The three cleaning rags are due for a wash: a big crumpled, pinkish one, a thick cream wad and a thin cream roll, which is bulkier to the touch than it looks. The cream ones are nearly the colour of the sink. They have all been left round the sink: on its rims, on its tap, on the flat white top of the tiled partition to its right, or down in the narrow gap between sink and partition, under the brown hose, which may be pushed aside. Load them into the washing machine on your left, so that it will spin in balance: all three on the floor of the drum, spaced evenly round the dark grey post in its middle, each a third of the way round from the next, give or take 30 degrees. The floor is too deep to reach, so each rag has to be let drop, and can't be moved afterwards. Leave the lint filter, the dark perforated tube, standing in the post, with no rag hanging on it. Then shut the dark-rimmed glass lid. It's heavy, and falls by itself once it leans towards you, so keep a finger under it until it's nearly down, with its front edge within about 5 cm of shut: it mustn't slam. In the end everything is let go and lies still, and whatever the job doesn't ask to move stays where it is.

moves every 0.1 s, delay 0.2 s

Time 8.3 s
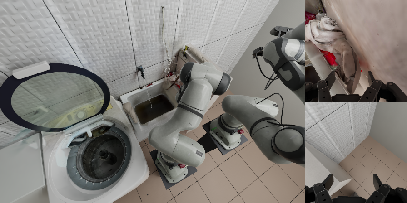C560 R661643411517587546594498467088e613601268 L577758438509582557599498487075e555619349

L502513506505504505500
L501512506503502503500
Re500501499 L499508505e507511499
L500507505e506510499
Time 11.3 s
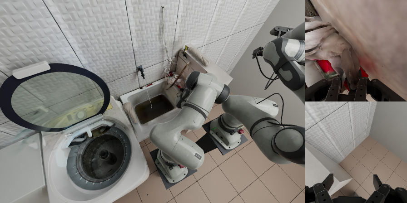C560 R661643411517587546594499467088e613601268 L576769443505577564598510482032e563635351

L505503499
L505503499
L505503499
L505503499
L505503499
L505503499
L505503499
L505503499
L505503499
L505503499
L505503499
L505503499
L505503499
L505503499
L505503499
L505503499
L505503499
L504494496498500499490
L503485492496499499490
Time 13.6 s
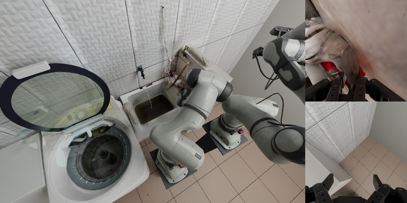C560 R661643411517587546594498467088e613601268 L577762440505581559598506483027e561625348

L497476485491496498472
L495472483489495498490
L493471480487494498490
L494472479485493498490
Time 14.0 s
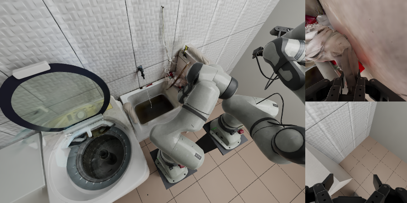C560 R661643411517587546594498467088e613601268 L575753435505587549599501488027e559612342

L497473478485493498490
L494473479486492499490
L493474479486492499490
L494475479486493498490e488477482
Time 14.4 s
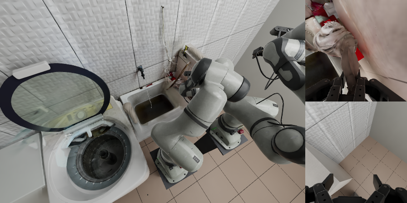C560 R661643411517587546594498467088e613601268 L573741427504595530600496499027e558599332

L495480485490495498490e486483489
L494485489493496499490
L497495493496498500490
L500499496
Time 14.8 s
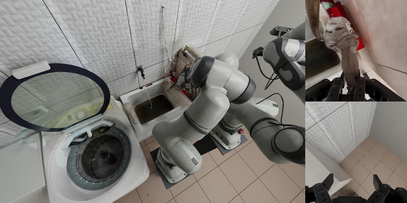C560 R661643411517587546594498467088e613601268 L571733421505599516600494507027e556592326

hold
hold
hold
hold
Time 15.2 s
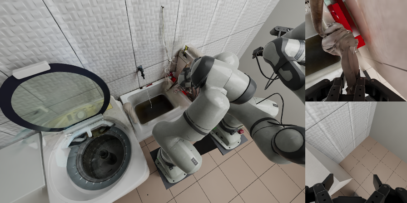C560 R661643411517587546594498467088e613601268 L571733420505599514600494508026e555591326

hold
hold
hold
hold
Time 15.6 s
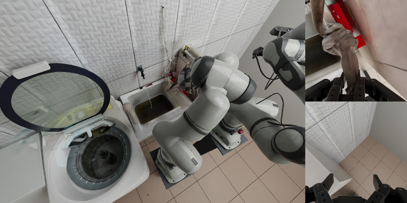C560 R661643411517587546594498467088e613601268 L571733420504599514600495508026e555591325

hold
L494488497495497501490
L488476494490494502490
L482461492484493502490
L480458491482492502490
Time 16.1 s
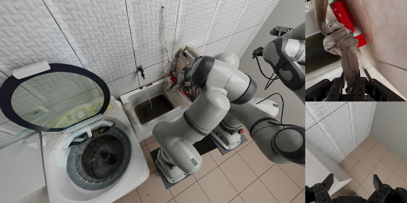C560 R661643411517587546594498467088e613601268 L569729418502600507599497513026e553589324

L475461490482491502490
L474463490483490502490
L465468486485489501490
L458471484487488500490
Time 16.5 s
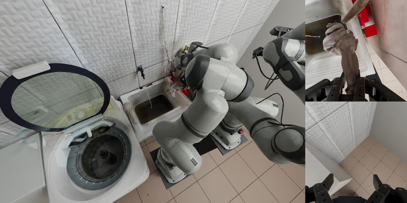C560 R661643411517587546594498467088e613601268 L560714414501599485597503525026e548586323

L449478481490487498490
L445483479492486497490
L443486478494486497490e469489494
L444486478494486498490e470490494
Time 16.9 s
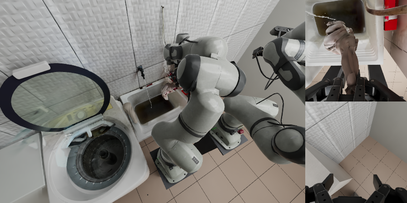C560 R661643411517587546594498467088e613601268 L538702406507594467589509544026e539582323

L445485478494486498490
L446486477494487498490
L447489474496486498490
L447489471496486498490
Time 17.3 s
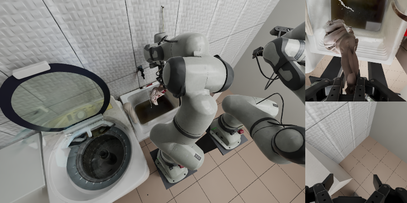C560 R661643411517587546594498467088e613601268 L513696396517591461578511561026e528579320

L448490468497486498490
L449490468497486499490
L451492467498486499490
L451492464499486499490
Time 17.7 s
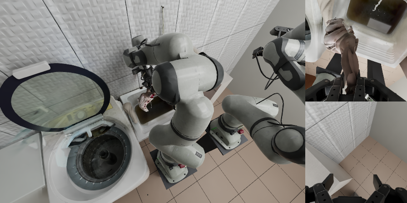C560 R661643411517587546594498467088e613601268 L491692383528588462563514577026e519576315

L451494462500486499490e477494478
L453495461500486499490
L454496460500487500490
L455496460500487500490
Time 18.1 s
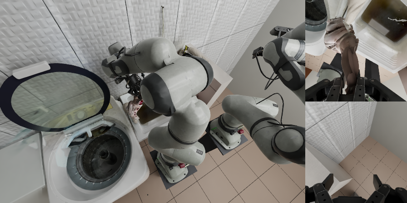C560 R661643411517587546594498467088e613601268 L469689367537587468545514588026e511574308

L457498459501486500490
L455499456501486500490
L458501456502486501490
L459503457502486502490
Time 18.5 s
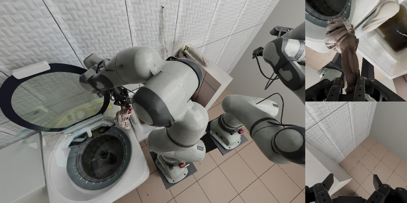C560 R661643411517587546594498467088e613601268 L450688349543587476525514596026e505573302

L462505457502487502490
L464506457502487502490
L467508458502487503490e492502501
L467509457502487503490e491503503
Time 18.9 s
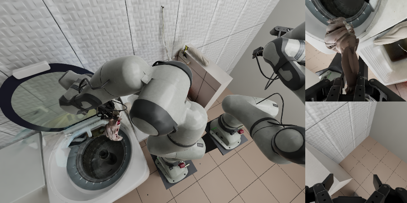C560 R661643411517587546594498467088e613601268 L436689332544589486506512599026e502573299

L469511456503487503490
L470512456503487504490
L471514457502488504490
L472513455503487504490
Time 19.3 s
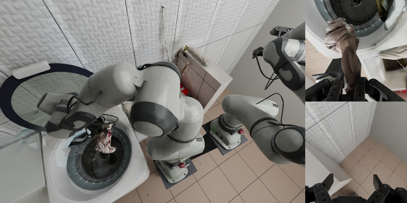C560 R661643411517587546594498467088e613601268 L422694310541591499483509598026e497575300

L471514453503487504490
L470514455503487505490
L473513459502488504490
L475512463502490503490
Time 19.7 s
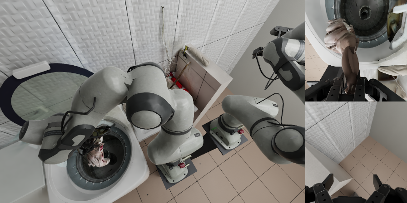C560 R661643411517587546594498467088e613601268 L410699291535593510463504593026e489579305

L481508474502493502490
L485506482502495502490
L493503494
L496502499
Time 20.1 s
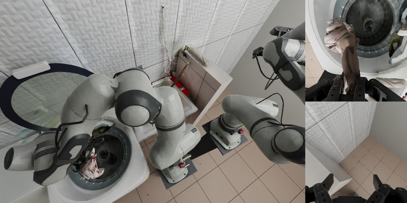C560 R661643411517587546594498467088e613601268 L403703278530594516451501587026e481583307

L498501501
L498501501
L498501500
L498501500
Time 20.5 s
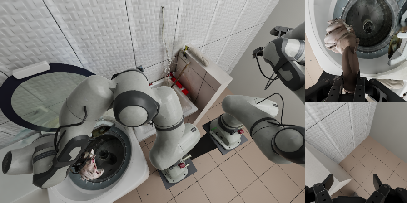C560 R661643411517587546594498467088e613601268 L403703278530594517451500587026e480584307

hold
hold
hold
hold
hold
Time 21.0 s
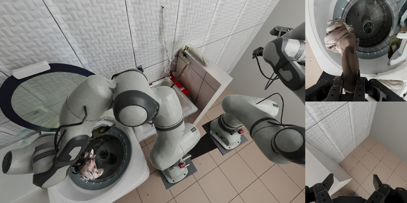C560 R661643411517587546594498467088e613601268 L402703278530594517451500587026e479584307

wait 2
L500510500500506500490
L501521501500511500490
L502538501499518499490
L502546502500524500490
L501550502500526500490
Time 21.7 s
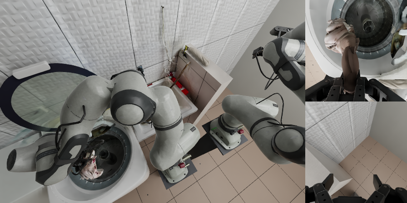C560 R661643411517587546594498467088e613601268 L403711278532594512466500594026e476588310

L501550503500525501490
L501550502500523501490
L501552502500521500490
L500549500500515500490e480523503
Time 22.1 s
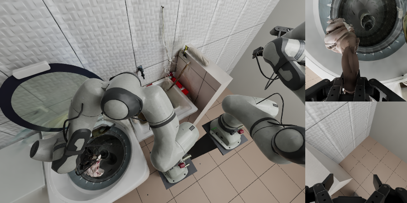C560 R661643411517587546594498467088e613601268 L404733279534594499504500600026e468597316

L498546501500511500490e480523500
L498543500501506501490
L499544500500503500490
L498546501
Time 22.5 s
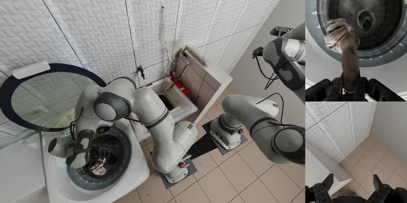C560 R661643411517587546594498467088e613601268 L404753279534594493521500598026e460608318

L498545501
L497543500
L498543500
L497544501
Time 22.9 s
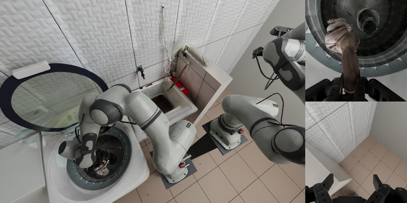C560 R661643411517587546594498467088e613601268 L404770279534594492522500598026e454619319

L498545501
L497545500e486533490
L497544500e488534488
L497542500
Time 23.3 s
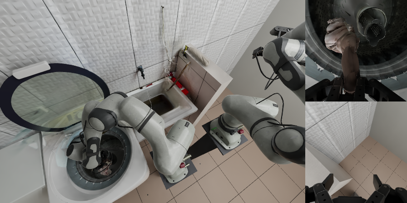C560 R661643411517587546594498467088e613601268 L405791280534594492522500597026e447636317

L497539500
L497530501
L497521501
L497507500
